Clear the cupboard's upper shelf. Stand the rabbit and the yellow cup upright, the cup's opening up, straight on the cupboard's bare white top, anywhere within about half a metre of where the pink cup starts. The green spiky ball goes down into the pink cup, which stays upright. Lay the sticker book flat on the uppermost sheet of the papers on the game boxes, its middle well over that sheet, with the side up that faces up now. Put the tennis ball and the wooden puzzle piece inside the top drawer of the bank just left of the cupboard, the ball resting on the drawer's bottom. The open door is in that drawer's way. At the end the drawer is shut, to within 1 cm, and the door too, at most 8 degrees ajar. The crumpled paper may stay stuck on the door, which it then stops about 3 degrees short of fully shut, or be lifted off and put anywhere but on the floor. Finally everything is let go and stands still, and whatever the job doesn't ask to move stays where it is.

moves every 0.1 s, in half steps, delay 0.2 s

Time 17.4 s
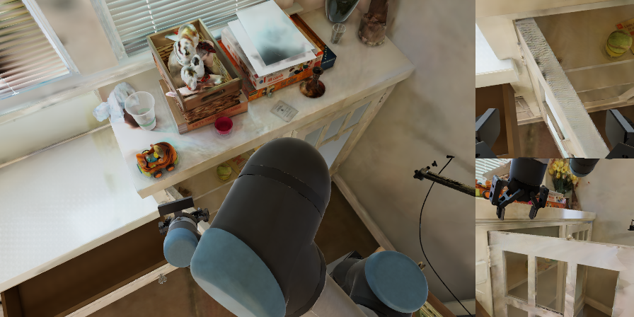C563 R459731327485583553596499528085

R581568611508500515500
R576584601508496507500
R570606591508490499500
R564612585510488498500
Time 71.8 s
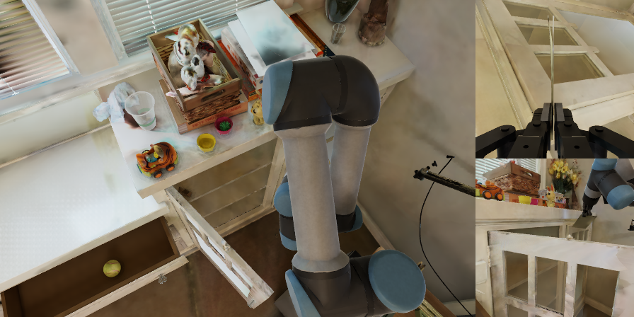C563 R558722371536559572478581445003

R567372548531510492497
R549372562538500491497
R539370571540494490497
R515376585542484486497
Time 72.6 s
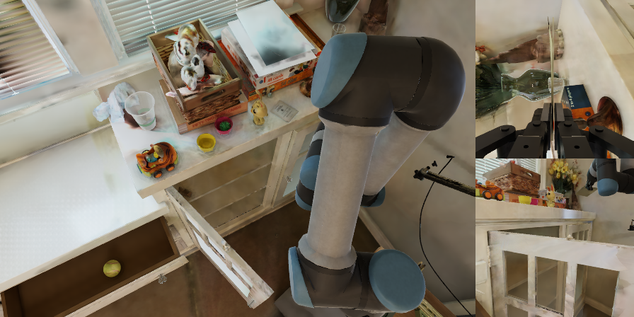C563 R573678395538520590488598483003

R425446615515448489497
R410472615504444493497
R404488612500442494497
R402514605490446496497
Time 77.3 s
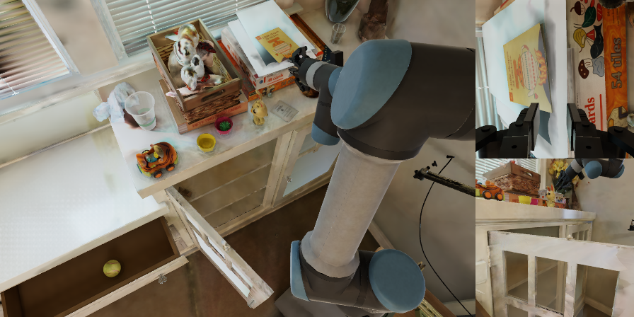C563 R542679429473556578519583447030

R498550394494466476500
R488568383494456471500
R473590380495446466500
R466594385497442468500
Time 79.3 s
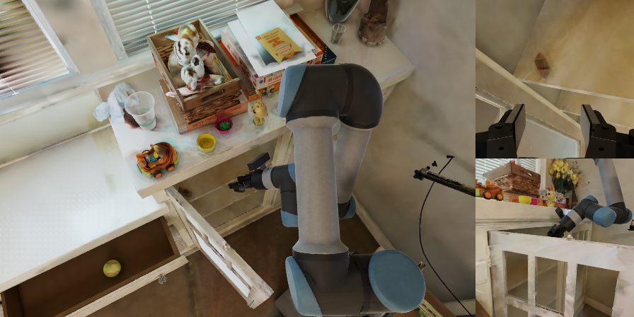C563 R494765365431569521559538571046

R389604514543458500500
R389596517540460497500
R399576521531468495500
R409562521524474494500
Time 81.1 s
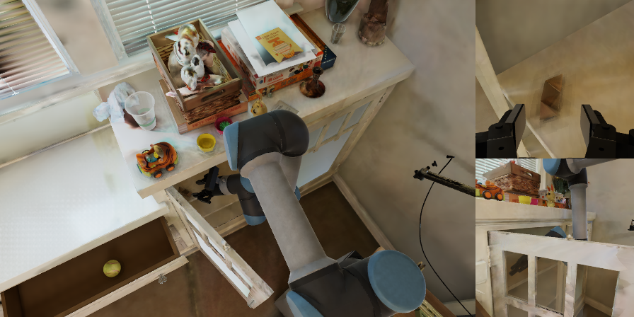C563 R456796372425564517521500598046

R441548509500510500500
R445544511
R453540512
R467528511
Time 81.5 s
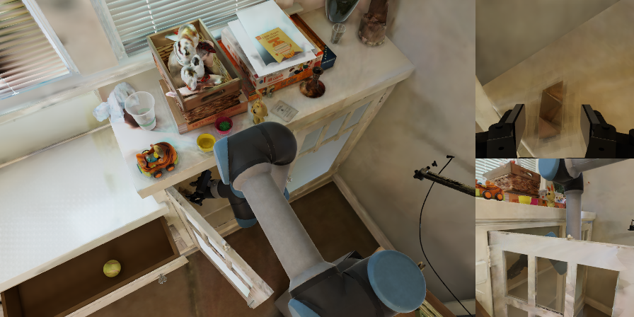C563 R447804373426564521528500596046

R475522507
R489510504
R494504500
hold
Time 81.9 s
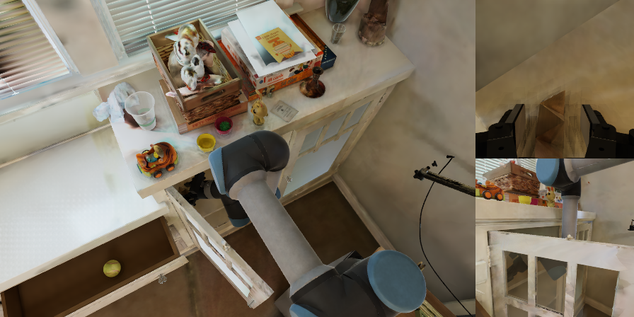C563 R441809375426564522528500596046

hold
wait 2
R500500500500500500463
R500500500500500500463
R500500500500500500465
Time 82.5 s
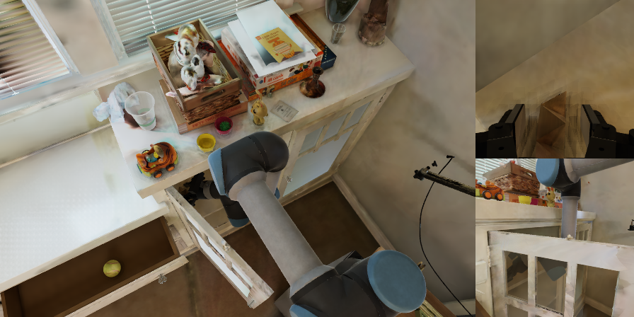C563 R441809375426564522528500596045

R500500500500500500481
R502500501500500500489
R502500501500500500489
R500500500500500500489
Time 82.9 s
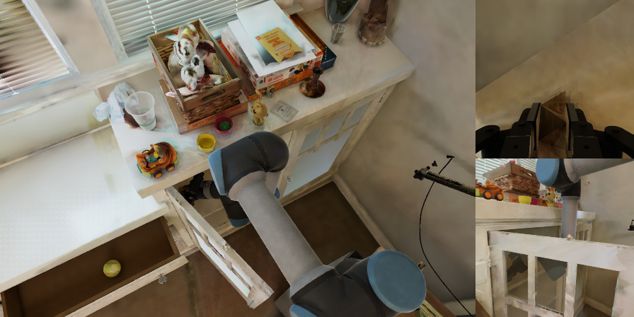C563 R441809375426564522528500596020

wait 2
R506480500
R510460498
R532440491
R549434487503500500490
R572416473513502498490
R580400467520504496490
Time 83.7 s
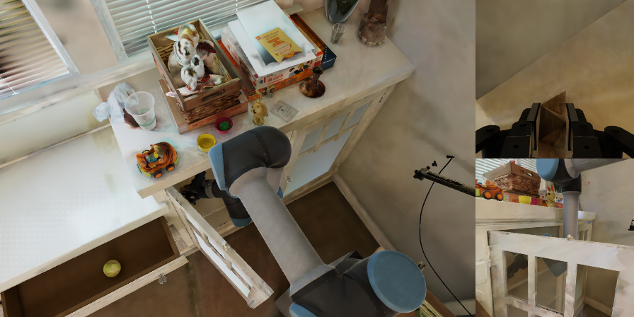C563 R445803373426564521528500596020

R581382459522508493490
R573376460519510490490
R560366459515512486490
R553362458512512484490
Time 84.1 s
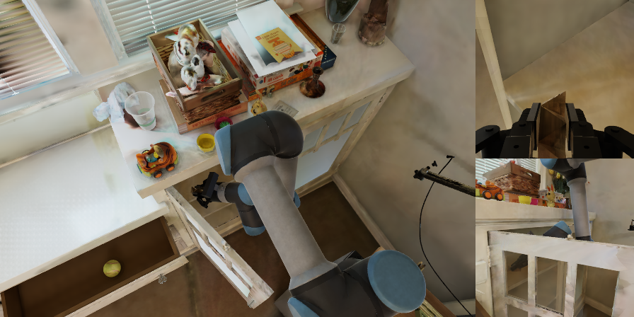C563 R459786366430564530531490594020

R537358458507512483490
R530356454506514484490
R508358448503516487490
R496360444503518487490
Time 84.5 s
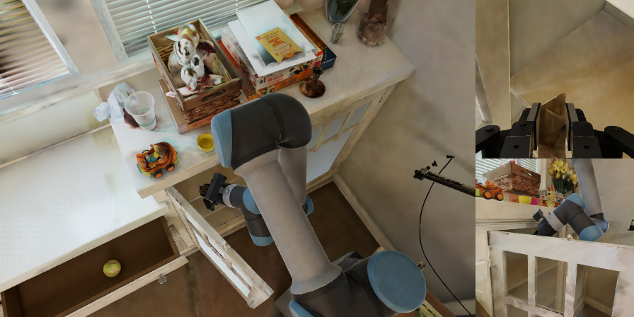C563 R468762357440569539537481591020

R472378441502518491490
R459394440502518494490
R439426439496518499490
R429444438492518501490
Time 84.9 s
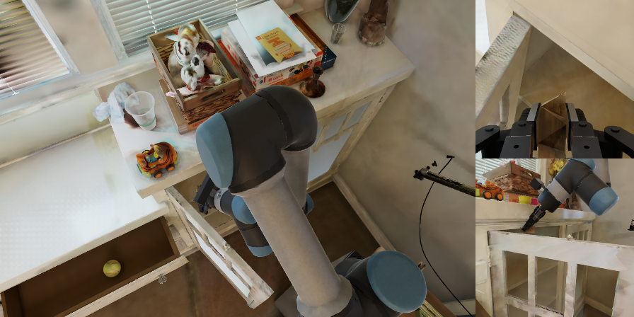C563 R467739347450573546545476586020

R411476435486520504490
R401496431483522504490
R391530430479526503490
R388548431477528499490
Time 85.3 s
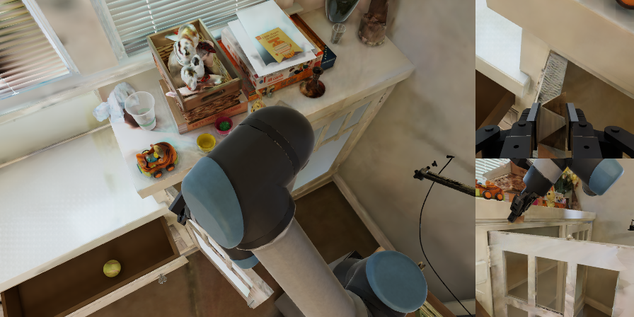C563 R454732335456576547555482581020

R390572435477528499490
R394582439477528496490
R403598447478528494490
R406604449480528493490
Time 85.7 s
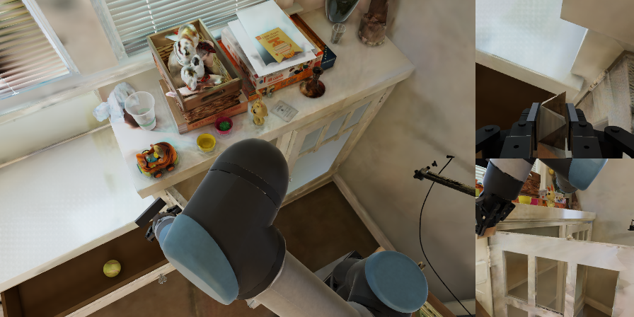C563 R434742323464583543568492573020

R415612454483526493490
R417616459484524494490
R424622465486524495490
R427626468486522495490
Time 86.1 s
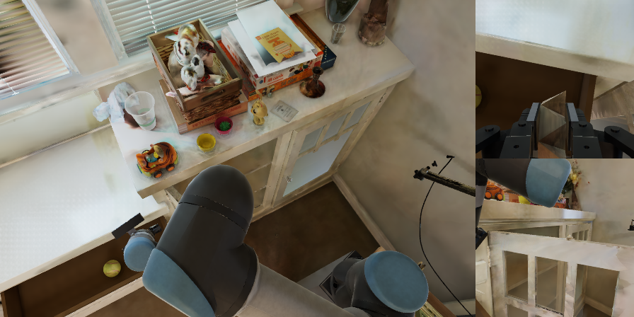C563 R417761314475590537580497560020

R436632476488518495490
R442636481490516496490
R458632493496510499490
R470624500497506500490
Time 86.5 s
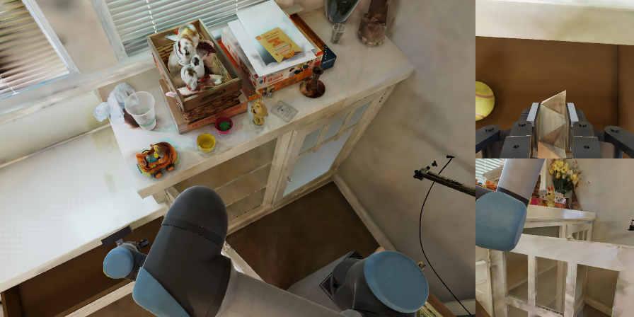C563 R404784308483593532587499549020

R485604505
R489590504
R496564502
R496550502
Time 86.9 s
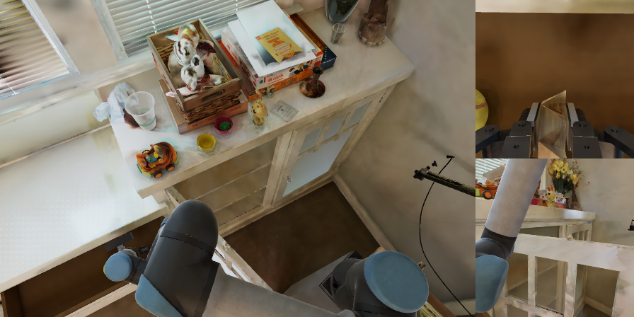C563 R399806308484594531589500546020

R500534500
R499532502
R500518500
R499508502
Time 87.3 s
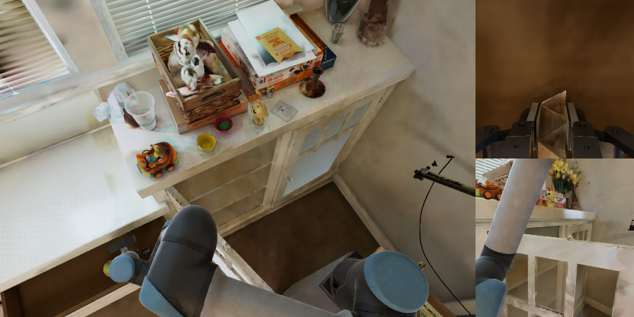C563 R399815309484594531589500546020

hold
hold
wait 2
R500500500500500500518
R500500500500500500518
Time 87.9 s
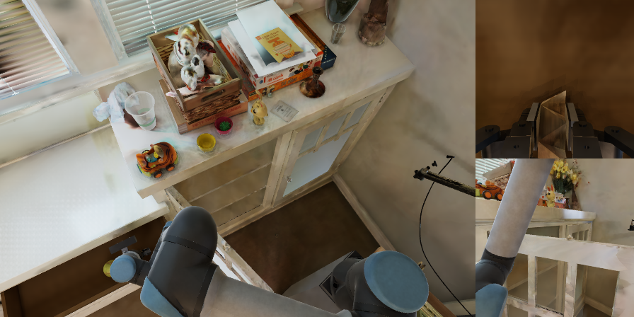C563 R399816309484594531589500546020

R501486496500500500518
R505472491500500500508
R508450485
R506438481
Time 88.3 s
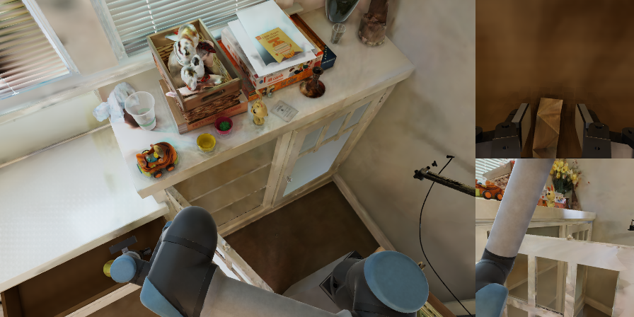C563 R399815308484594531589500546038

R503436481
R500444484
R498464493
R494480498
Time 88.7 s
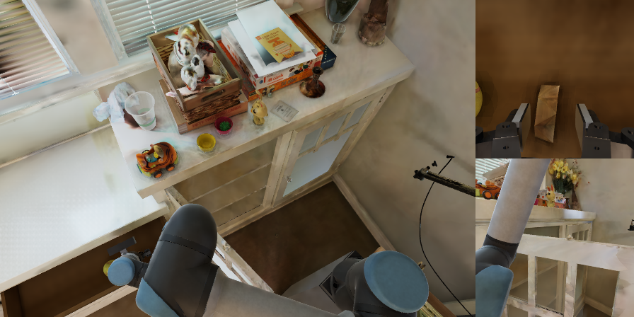C563 R401807305485594530589499546038

R494490500
R494490500
R497490500
R494490500
R496492499
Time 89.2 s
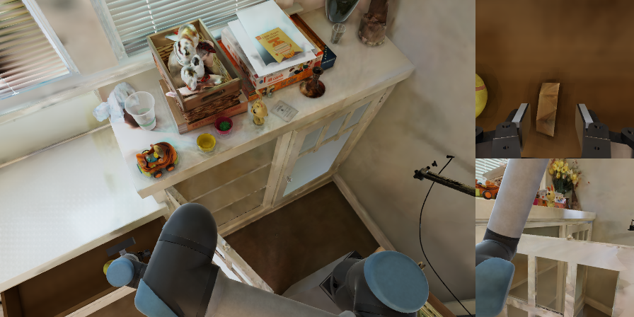C563 R402805304485594531589500546038

R497496500
hold
hold
hold
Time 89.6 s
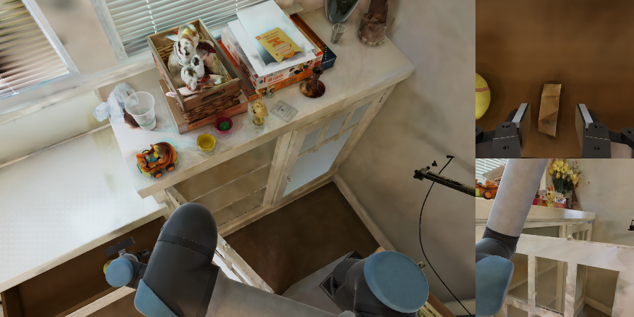C563 R401803304484594531589500546038

R501472498
R502446494
R503426487
R505430483500500497500
R507440456504498493500
R507448432505498488500
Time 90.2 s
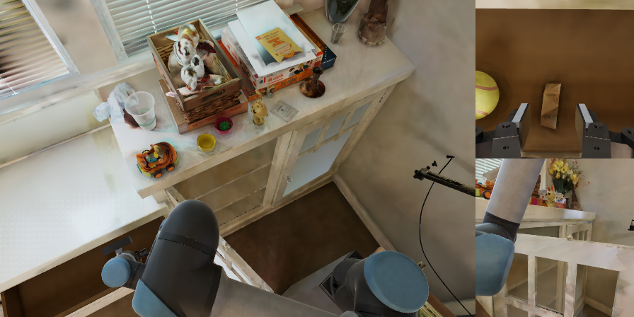C563 R402794303484594531589500546038

R507464395510496485500
R506474378513496482500
R504498378516496482500
R499510392516498485500
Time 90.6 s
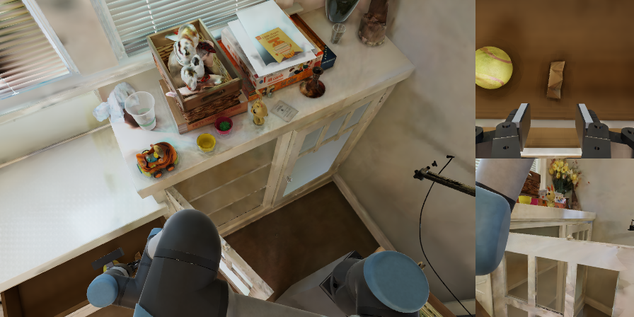C563 R403785290491593535588491547038

R494534425516500490500
R492550445518500495500
R492574479514502496500
R492586493510502498500
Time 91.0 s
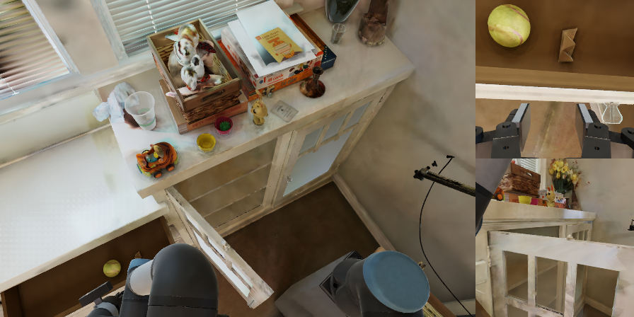C563 R402787272498590544586479547038

R496584507
R502572507
R505544504
R506526502
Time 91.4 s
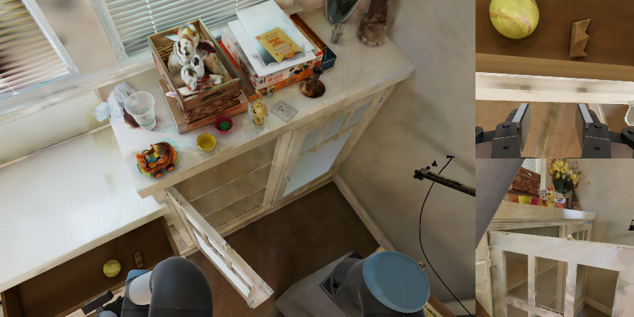C563 R399799271498587549586476545038

R507512501
R507512501
R507510501
R507510501
R506508500
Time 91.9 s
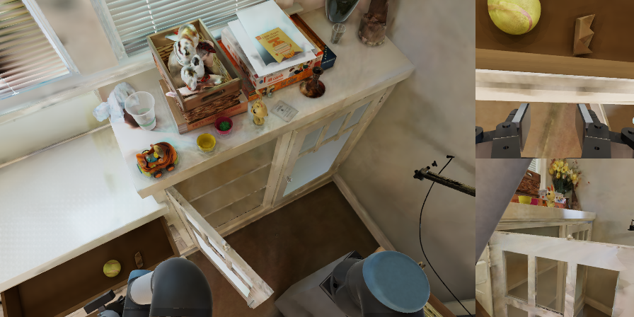C563 R400803271499587549586476545038

R503506500
hold
hold
hold
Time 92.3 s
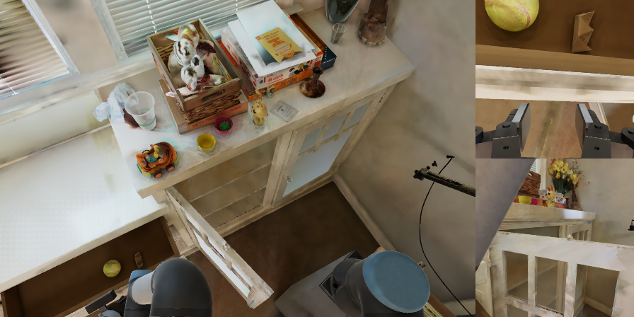C563 R400804271499587549586476545038

hold
R498502506502498501500
R494502513
R491500519504498501500
R490500520504500501500
R488500526507498504500
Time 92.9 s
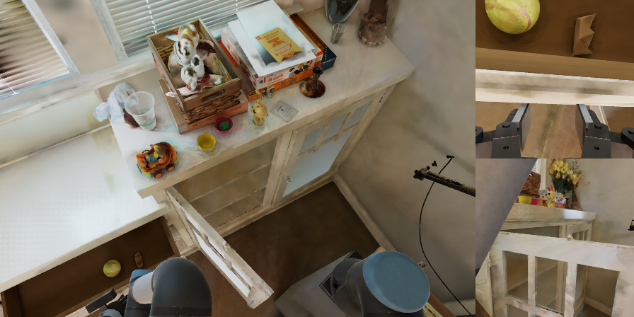C563 R400804272498587550586476545038

R481500534507498504500
R475500550510498506500
R468500560513498506500
R461498575516496509500
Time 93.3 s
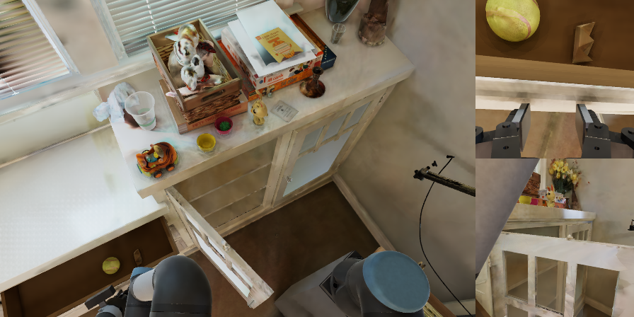C563 R397804277496584553586475545038

R456498584518494510500
R453498589518494510500
R453496589519496512500
R457498582519496509500
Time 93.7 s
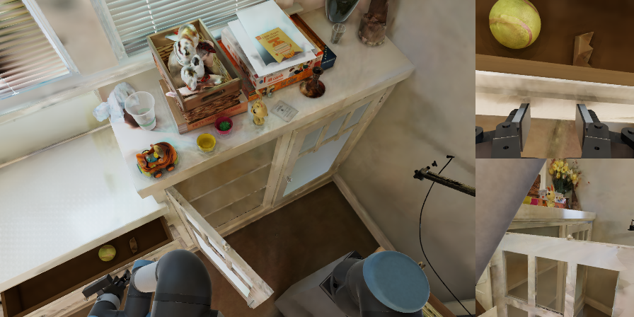C563 R390805290490579561586476546038

R461496578516496509500
R465496567515496508500
R468496560512498508500
R473496548510498506500
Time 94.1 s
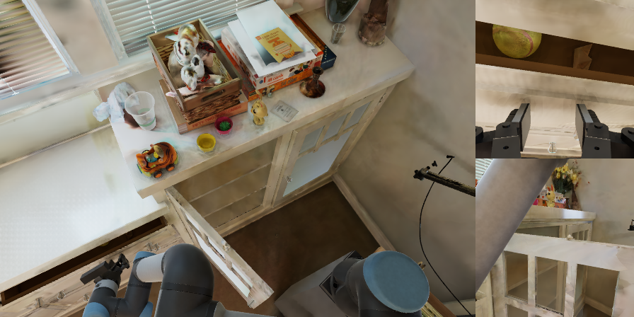C563 R383805304484571569586475545038

R479496542509498505500
R485496532507498504500
R488496526506500502500
R492496515
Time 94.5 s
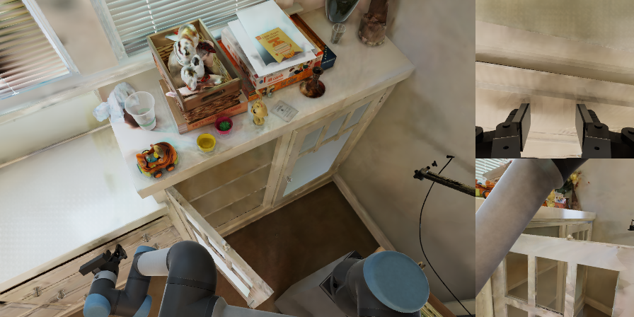C563 R378805313480566572586476545038

R495496509
R497496503
R497496503
R499498502
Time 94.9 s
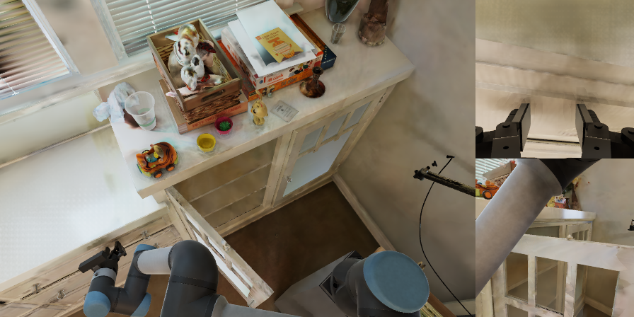C563 R377805315480565574586475545038

R499498502
R499498502
R511494478
R525490453
R548472436499506502500
R560458435495510503500
R586432445489522506500
R602418454486530509500
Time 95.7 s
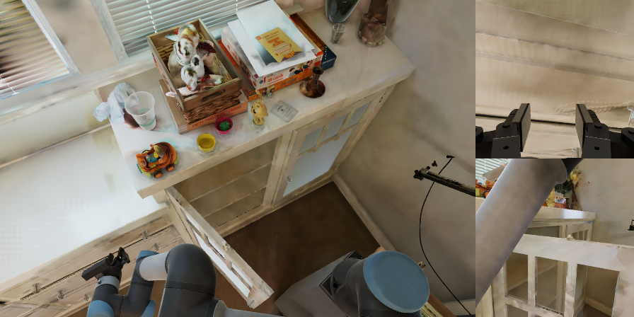C563 R384803307482565574587475543038

R617404467484540510500
R617402476482542511500
R617400486484544512500
R618400490485544514500
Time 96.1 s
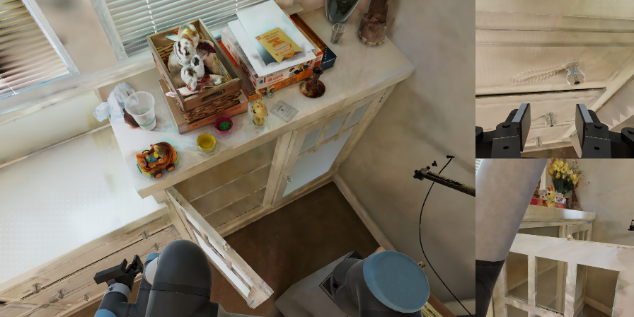C563 R404790300493571570595482527038

R620402497485546514500
R620400499485548514500
R621402508487550512500
R621402511488550514500
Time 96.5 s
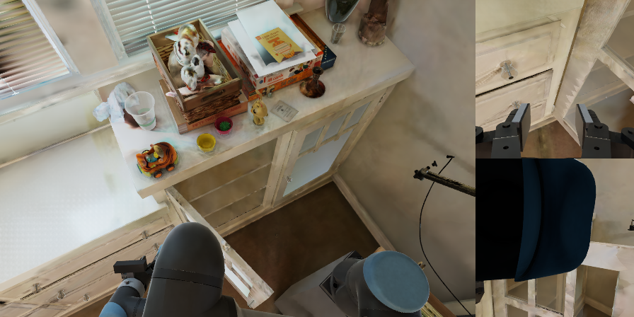C563 R426773299507577563600491500038

R619410519489548512500
R618414524491546513500
R604432533495536509500
R593448539496528507500
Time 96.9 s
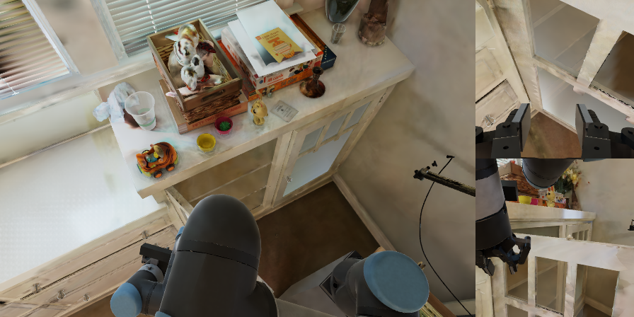C563 R449757301519583553595497470038

R565472541499514504500
R549486541499506504500
R523496523
R511496509
